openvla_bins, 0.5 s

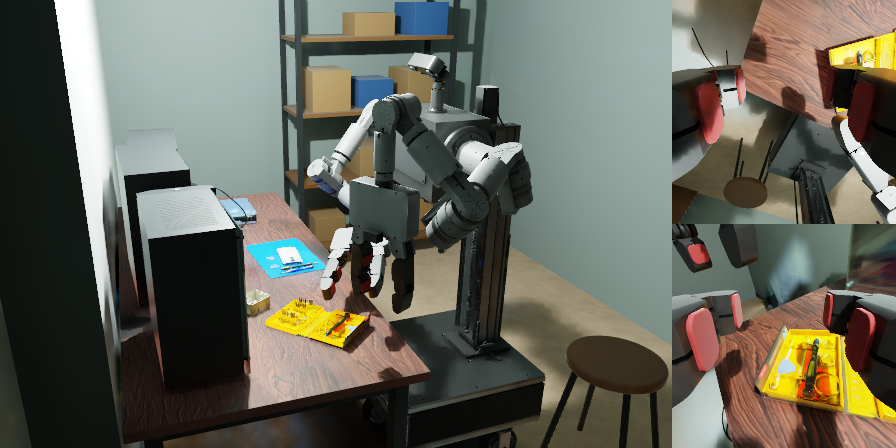R 36 179 1644, -20 54 -82, -95 9 28, 106. L 110 178 1489, 0 93 36, -68 -26 69, 106. Camera 852, 0 -94 -34

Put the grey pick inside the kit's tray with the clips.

128 126 131 128 128 128 255 128 128 128 128 128 128 254
